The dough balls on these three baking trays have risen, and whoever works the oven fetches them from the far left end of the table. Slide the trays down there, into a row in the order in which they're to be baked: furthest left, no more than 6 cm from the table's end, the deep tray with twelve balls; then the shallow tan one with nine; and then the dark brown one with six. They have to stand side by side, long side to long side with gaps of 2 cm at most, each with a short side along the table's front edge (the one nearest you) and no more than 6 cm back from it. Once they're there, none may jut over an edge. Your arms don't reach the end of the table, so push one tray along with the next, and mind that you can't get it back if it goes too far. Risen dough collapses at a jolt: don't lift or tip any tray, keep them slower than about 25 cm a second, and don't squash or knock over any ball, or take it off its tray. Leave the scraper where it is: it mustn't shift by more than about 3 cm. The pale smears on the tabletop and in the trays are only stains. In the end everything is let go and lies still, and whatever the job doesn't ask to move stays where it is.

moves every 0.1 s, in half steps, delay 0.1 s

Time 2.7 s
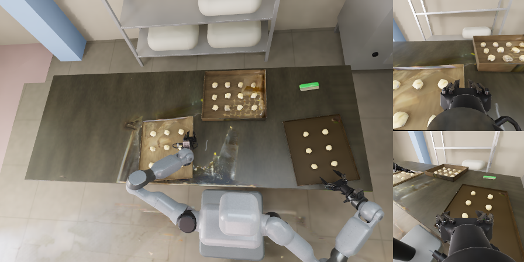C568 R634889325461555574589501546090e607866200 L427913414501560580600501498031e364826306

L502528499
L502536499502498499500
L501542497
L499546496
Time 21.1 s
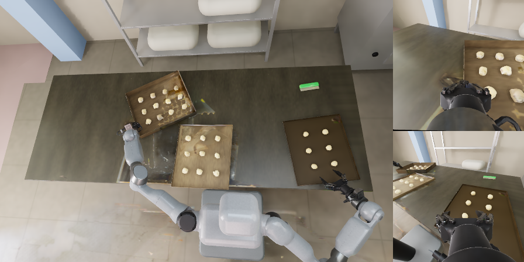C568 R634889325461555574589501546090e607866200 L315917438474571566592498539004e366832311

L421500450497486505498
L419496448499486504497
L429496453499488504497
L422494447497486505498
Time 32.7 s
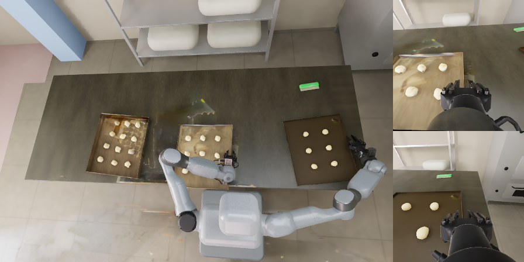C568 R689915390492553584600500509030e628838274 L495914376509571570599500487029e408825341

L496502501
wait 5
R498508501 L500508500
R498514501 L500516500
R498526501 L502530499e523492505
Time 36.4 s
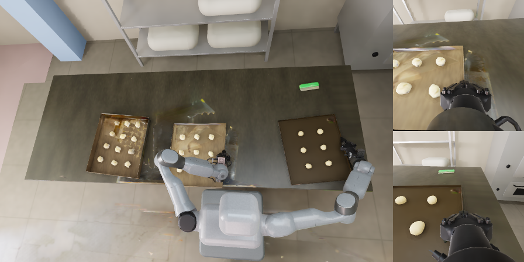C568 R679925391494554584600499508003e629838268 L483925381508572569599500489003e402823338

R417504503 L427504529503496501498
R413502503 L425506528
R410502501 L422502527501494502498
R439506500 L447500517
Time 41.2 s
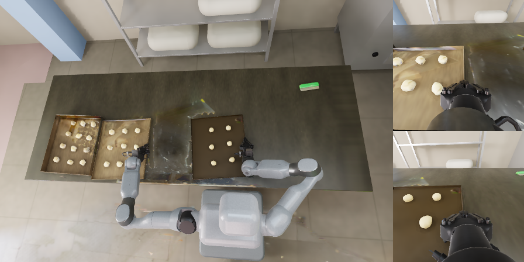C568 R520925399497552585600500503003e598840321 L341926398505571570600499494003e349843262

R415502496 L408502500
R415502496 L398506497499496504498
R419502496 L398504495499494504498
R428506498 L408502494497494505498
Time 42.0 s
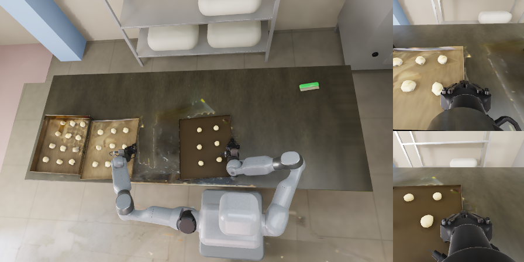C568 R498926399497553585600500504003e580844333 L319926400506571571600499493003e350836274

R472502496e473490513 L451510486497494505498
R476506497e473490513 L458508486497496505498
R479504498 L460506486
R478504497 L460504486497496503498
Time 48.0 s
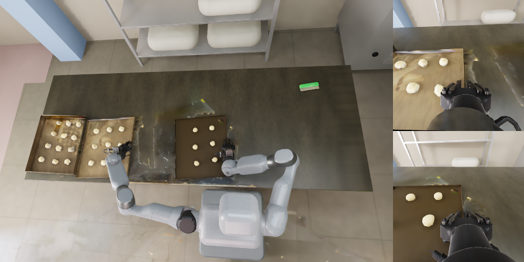C568 R491923399496554584600500504018e573839336 L311919403504572569600501494019e351834279

R520446504503502501508 L555444508504500501500
R543446503503500501514e541450478 L597454509506502498500
R561448500503500501510e557446469 L628458514507502496500
R586452500504502501514 L648466516508504498500
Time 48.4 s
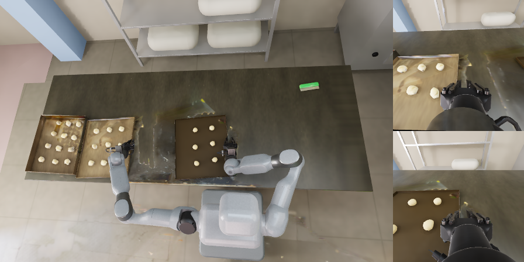C568 R496914398496554584600501505030e579832332 L322911402501571570600502496019e349839267

R597460496503502501510 L651472513508504498500
R608466495502502499514 L652482509506502498505
R610466495502502499510 L649486507504502499505
R611470494503504501514 L653490506504504499505
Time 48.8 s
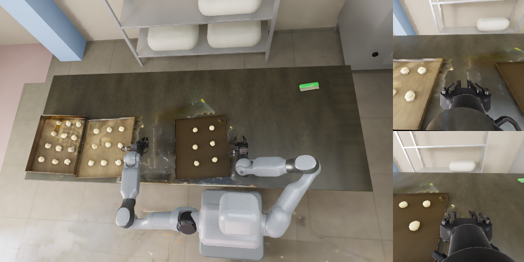C568 R514908396495554584600500506046e596826321 L349906404501569573600501498021e349846260

R612472496503504501509 L650496503
R611476494503504501513 L647500501503504501500
R613476493503504501510 L645502500503502501500
R613478492503504501514 L646506496502502499500
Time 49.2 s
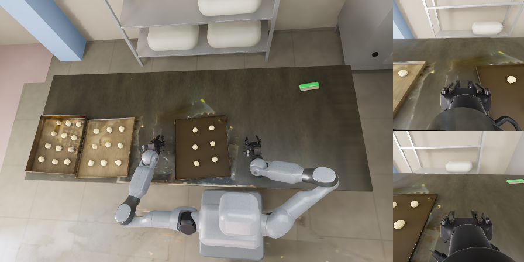C568 R534905393495554584600500506061e613824303 L377904406500566575600501499025e349841265

R615478493503506501510 L644506498
R605482494503506501514 L644508496501502502500e523444591
R595482495503504503510 L642508497e531456599
R577484497503504501514 L646506498502502499505
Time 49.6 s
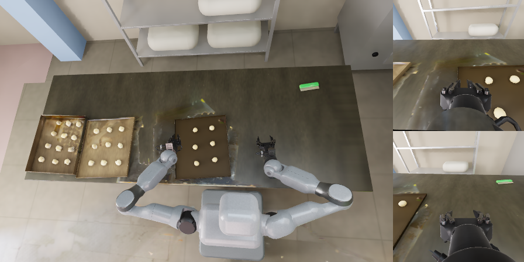C568 R553903391495554584600500506077e624828282 L405904406499565576600501500025e353827282

R569486499503506501510 L642504499504502499505
R547488502503502501506 L642506497
R537490503 L640506498502502499500
R520490504 L641504501
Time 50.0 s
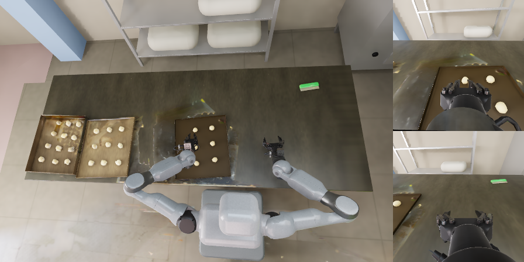C568 R564902390495554584600501505088e628832269 L433905407499563578600501501029e365820305

R510492505 L640508500503500501500
R506492506 L638506505
R506492506 L637510503502500499500
R506494505 L634512506504500499500e611526580
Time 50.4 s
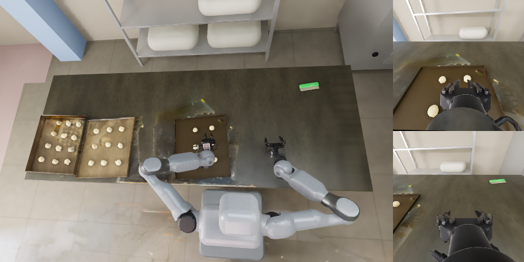C568 R565901390496554584600501504088e629833267 L462906407498561579600501501029e386818327

R504494505 L632518504e615530571
R503494503 L606526504502500499500
R503496503 L584530507
L547534504
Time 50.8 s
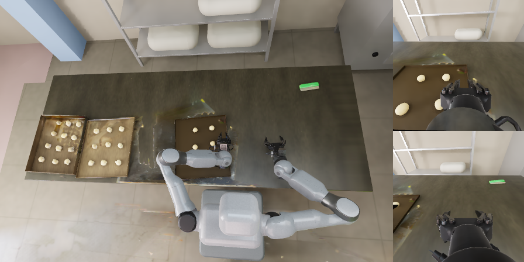C568 R565901390496554584600501504088e629833267 L486910407498560580600501501029e407823340

L524530503502498499500
L505516503
L500508500
hold
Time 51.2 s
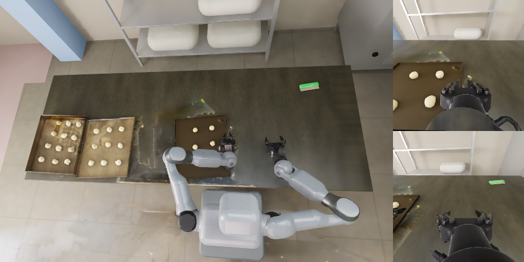C568 R566901390496554584600501504088e629833267 L491914408498559581600501502029e414827343

hold
L498508501
L498514501
L497528499
L498536501
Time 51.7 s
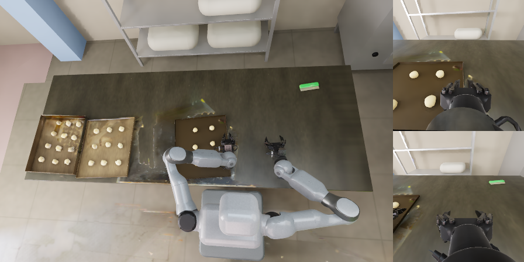C568 R566901390496554584600501504088e629833267 L490916408498559581600501502029e414828343

L497542499
L500540500
L502530499
L500522500
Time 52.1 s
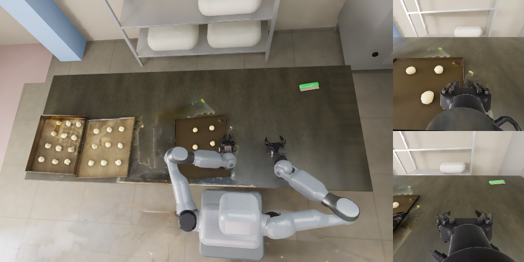C568 R566901390496554584600501504088e629833267 L490923408498559581600501502029e415832344

L502512499498500501471
L501508497498500501471
L503506495498500501482
L499506496
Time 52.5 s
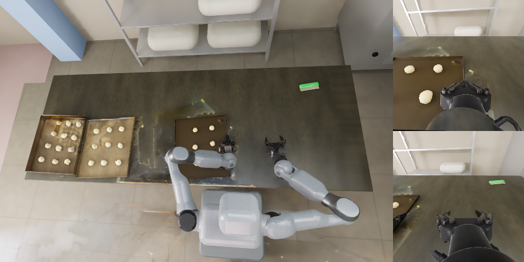C568 R566901390496554584600501504088e629833267 L490925409498559581600501502003e416833344

L499506496
L501506496
L501506496
L499504496
L499504496
L499504496
L501504496
L501504496
L499504496
L499504496
L494504495
L488504495
L475504495
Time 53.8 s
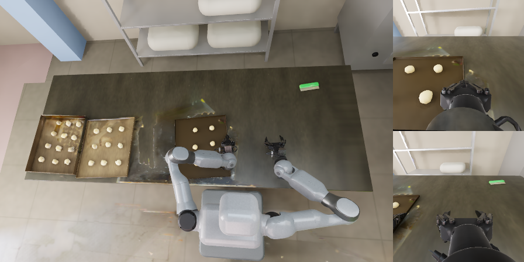C568 R566901390496554584600501504088e629833267 L490925408498559581600501502003e415833344

L461504498
L447502498
L439498498
L430498497501500502498
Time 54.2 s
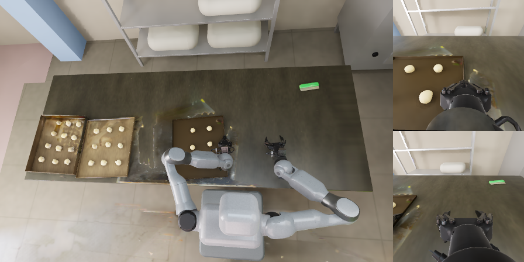C568 R566901390496554584600501504088e629833267 L484925408498559580600500502003e409832342

L427502496
L425506494501502502498
L425508494
L420510494499502503498
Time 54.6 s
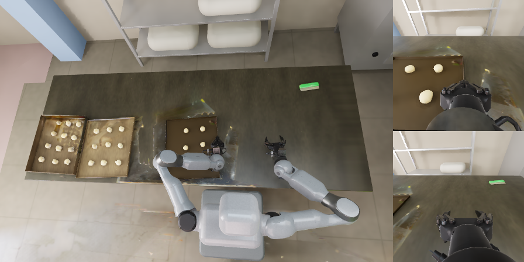C568 R566901390496554584600501504088e629833267 L471925407500559581600500500003e398829337

L418514492
L415512489e432500457
L414510487497500503498e430500451
L415508489
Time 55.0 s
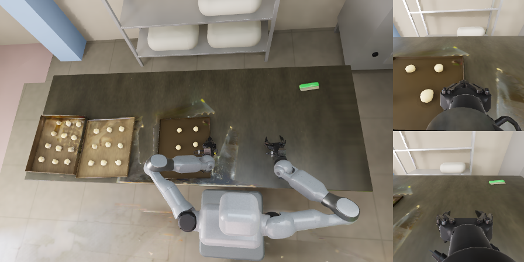C568 R566901390496554584600501504088e629833267 L458925406502558581600500497003e385828330

L415506489499500503498
L415506491
L415506491499500503498
L417504491
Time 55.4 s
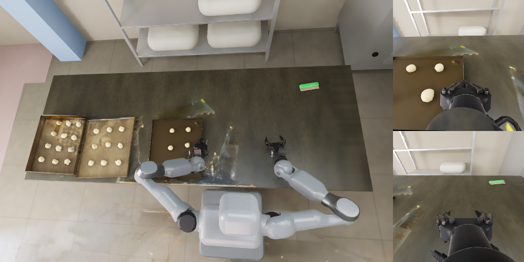C568 R566901390496554584600501504088e629833267 L443925405503559581600500496003e373827319

L417502491498500501498
L418506492
L418506494
L418504494499500503498
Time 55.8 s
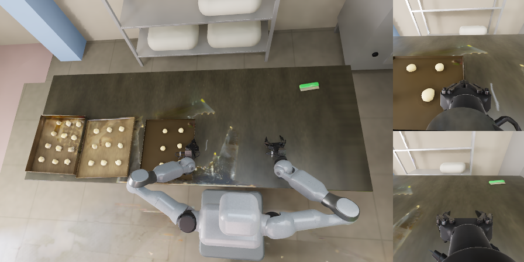C568 R566901390496554584600501504088e629833267 L429925403505559581600500494003e364827306

L421502496e461516430
L445506499e477516459
L454510502
L456508499
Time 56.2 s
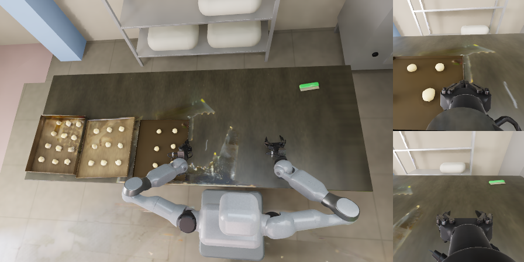C568 R566901390496554584600501504088e629833267 L418925402506559580600500493003e357829296

L454508500
L458510501
L464508499
L464504499
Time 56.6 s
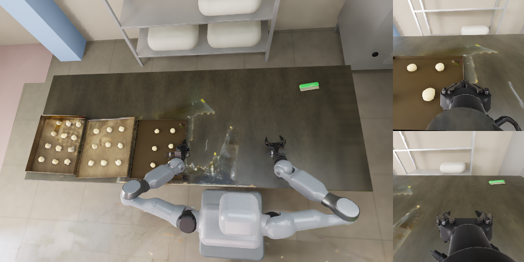C568 R566901390496554584600501504088e629833267 L414925403506559581600500492003e356829292

L466504498
L472504498
L473504500
L475504502
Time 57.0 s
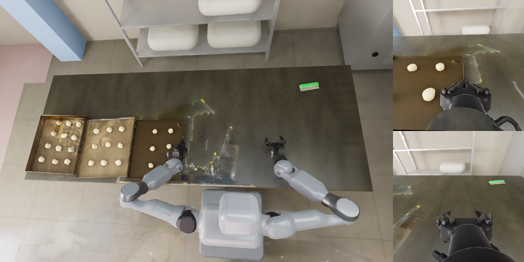C568 R566901390496554584600501504088e629833267 L410925402506559580600500493003e354830289

L473508502
L473506500
L475506500
L481506500
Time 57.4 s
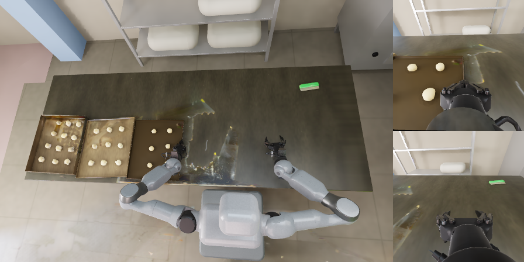C568 R566901390496554584600501504088e629833267 L408925403506559580600500493003e354830287

L483506499
L483504499
L483504499
L500500500500500500498
hold
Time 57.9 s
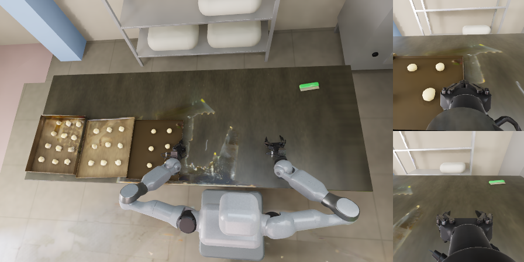C568 R566901390496554584600501504088e629833267 L408925403506559580600500493003e354831287

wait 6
L498500501500500500518
L498500501500500500518
L497500499500500500514
L497502499
L497502499
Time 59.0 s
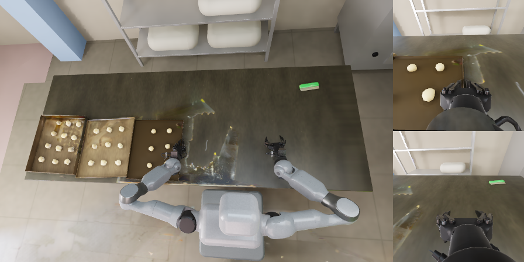C568 R566900390496554584600501504088e629833267 L408925403506559580600500493018e354831287

L497502499
L497502499
L497490499
L497476499499500504500
L504440499
L513410500
